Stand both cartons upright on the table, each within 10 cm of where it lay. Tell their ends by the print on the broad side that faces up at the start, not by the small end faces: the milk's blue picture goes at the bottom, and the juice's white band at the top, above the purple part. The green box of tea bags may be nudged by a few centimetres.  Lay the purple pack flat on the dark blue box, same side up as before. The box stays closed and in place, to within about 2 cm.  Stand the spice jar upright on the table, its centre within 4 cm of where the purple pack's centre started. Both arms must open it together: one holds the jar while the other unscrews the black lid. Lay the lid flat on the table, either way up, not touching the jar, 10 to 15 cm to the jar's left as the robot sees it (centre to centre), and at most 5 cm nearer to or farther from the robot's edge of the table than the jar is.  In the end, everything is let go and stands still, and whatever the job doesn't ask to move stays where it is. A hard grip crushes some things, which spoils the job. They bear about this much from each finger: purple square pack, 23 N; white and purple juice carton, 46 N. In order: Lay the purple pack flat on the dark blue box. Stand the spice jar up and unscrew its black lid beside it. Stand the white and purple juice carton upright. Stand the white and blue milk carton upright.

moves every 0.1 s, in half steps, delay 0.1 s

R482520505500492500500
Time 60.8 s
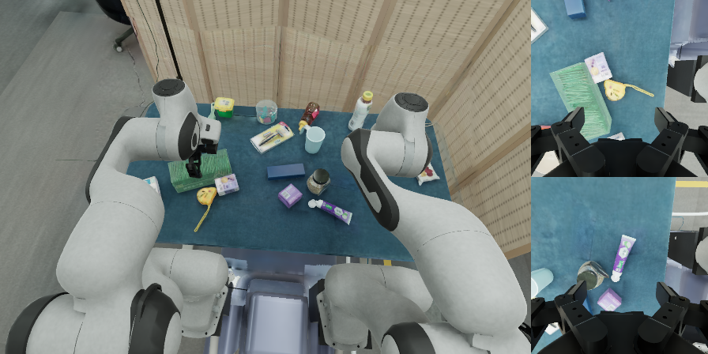C563 R576699353499600500492500400085e568615234 L451700363503600501493501400085e443615244

R463538512500482500500
R449554518500480500500
R451554520500480500500
R455548518500480500500
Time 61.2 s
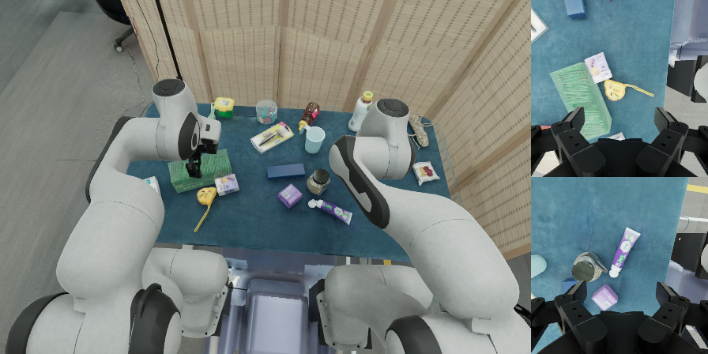C563 R569707355499600500504500400085e569613238 L451700363503600501493501400085e443615244

R453550516500478500500
R451550516500478500500
R453552518500480500500
R469534514500488500500
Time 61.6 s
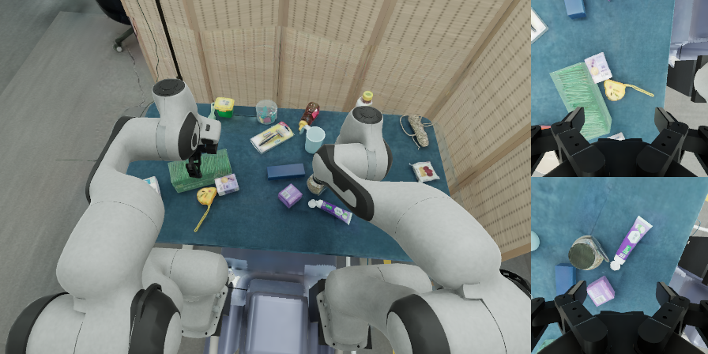C563 R559717358500600500521500402085e570610247 L451700363503600501493501400085e443615244

R469534514500486502500
R461540514500480502500
R447554517500478500500
R465540512500488500500
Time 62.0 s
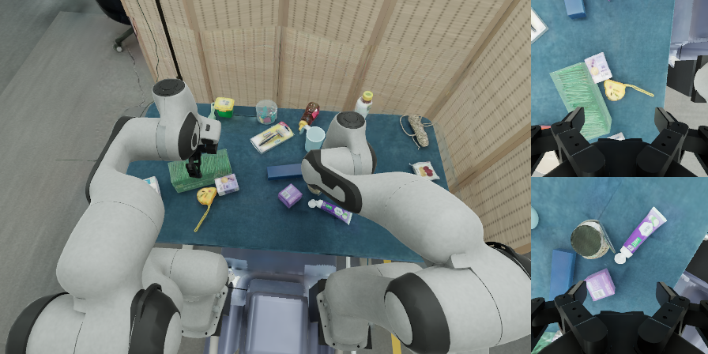C563 R551725360500600499534500406085e570608255 L451700363503600501493501400085e443615244

R469532514502488500500
R463536516500482500500
R447554519500478500500
R467540516500486500500
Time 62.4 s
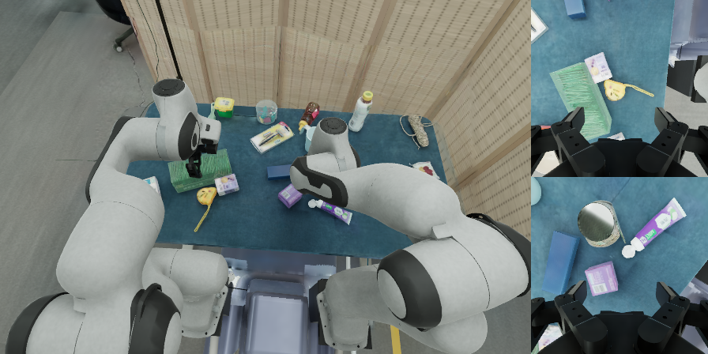C563 R543734363500600500545500411085e568607265 L451700363503600501493501400085e443615244

R473532515500486500500
R469532512500482500500
R461542514500484500500
R473536511500488500500
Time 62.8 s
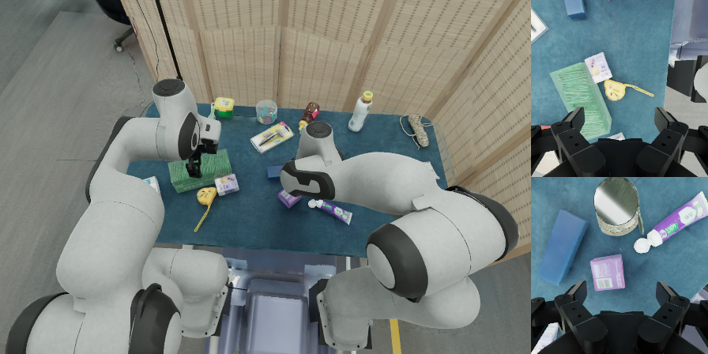C563 R535742365500600499556500417085e566608276 L451700363503600501493501400085e443615244

R486516509500494500500
R486512507500494500500
R486516505500494498500
R486518507500494500500
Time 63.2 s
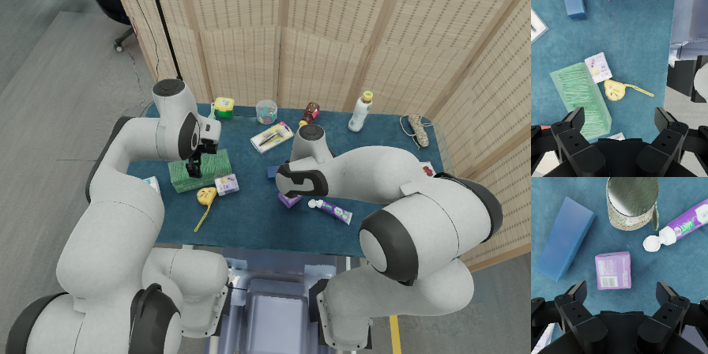C563 R532746366500600499561500420085e564609282 L451700363503600501493501400085e443615244

R488514507500496500500
R490510506500496500500
R488512505500496500500
R488514505500496500500
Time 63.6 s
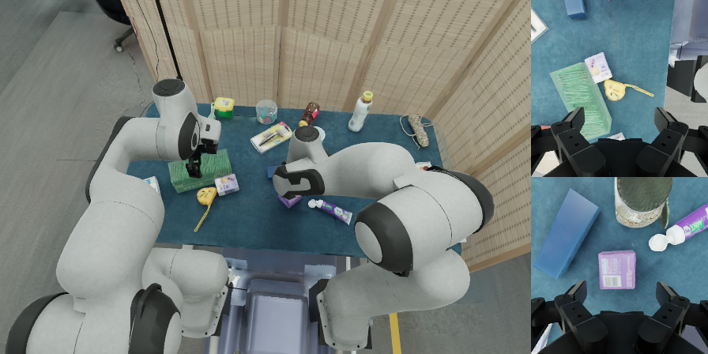C563 R530748367500600499563499422085e563609286 L451700363503600501493501400085e443615244

R492512504500496500500
R496506502
hold
hold
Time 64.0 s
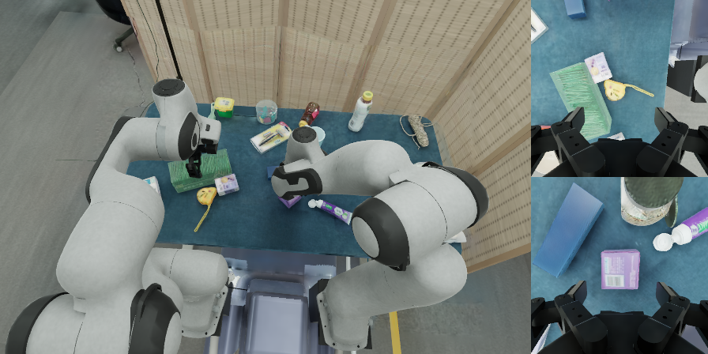C563 R529750368500600499565499424085e562610289 L451700363503600501493501400085e443615244

hold
R498526500
R498552500
R498574500
R498574504502498500500
R500550506
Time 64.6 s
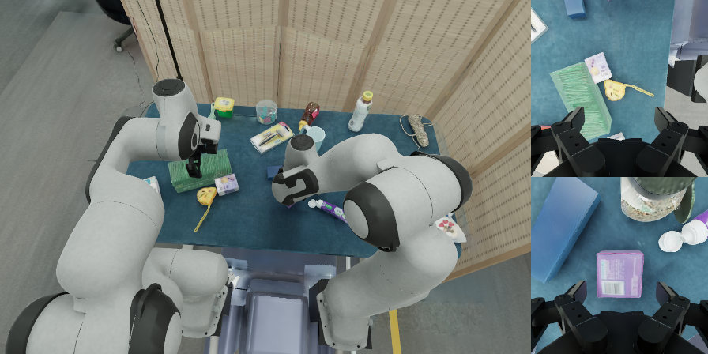C563 R528761367500600499565499424085e560613297 L451700363503600501493501400085e443615244

R498546504
R498550502
R498546502
R500534504
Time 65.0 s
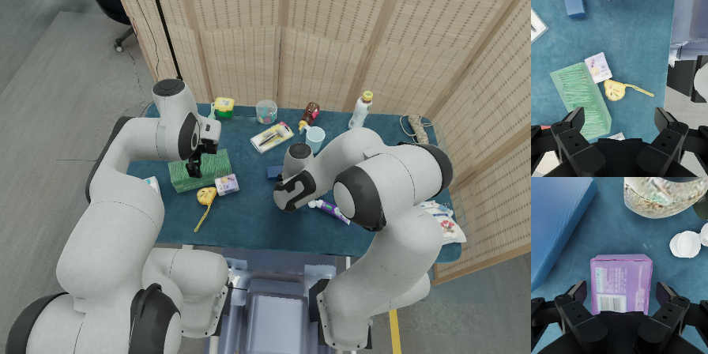C563 R528772367500600500566500425085e558617306 L451700363503600501493501400085e443615244

R502508504500500500479
R500502502500500500479
R500500500500500500483
R500500500500500500493
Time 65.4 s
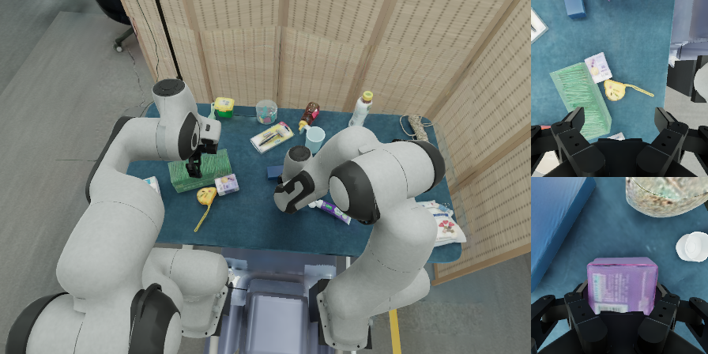C563 R528774368500600500566500425067e557619310 L451700363503600501493501400085e443615244

hold
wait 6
R500482500
R500462500
R500444500
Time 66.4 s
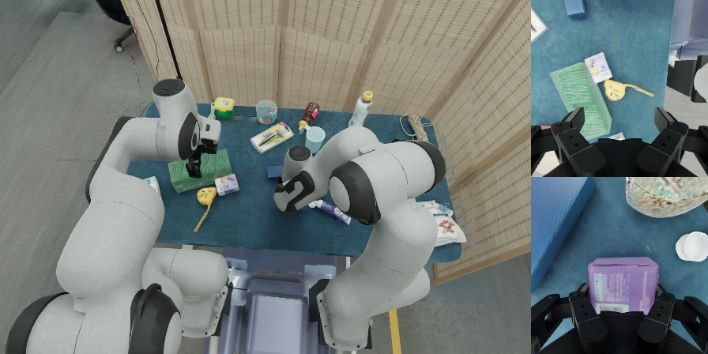C563 R528773368500600500566500425064e557619308 L451700363503600501493501400085e443615244

R502440498
R500450496
R500452498
R500470498
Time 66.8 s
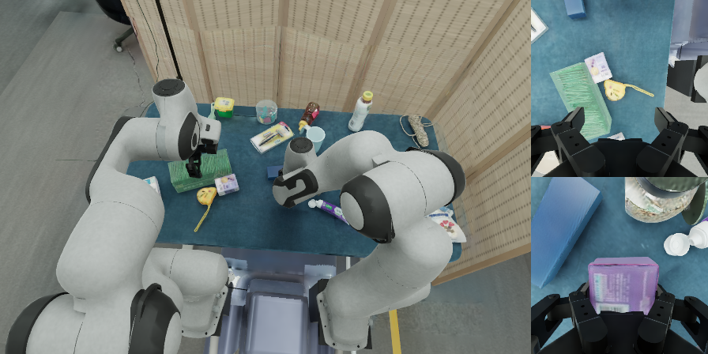C563 R528762368500600500566500425064e560614299 L451700363503600501493501400085e443615244

R502488498
hold
hold
R498496502
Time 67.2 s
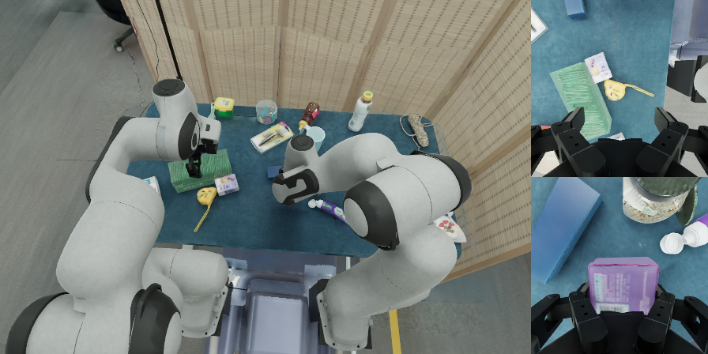C563 R528760367500600500566500425064e560613296 L451700363503600501493501400085e443615244

hold
hold
hold
hold
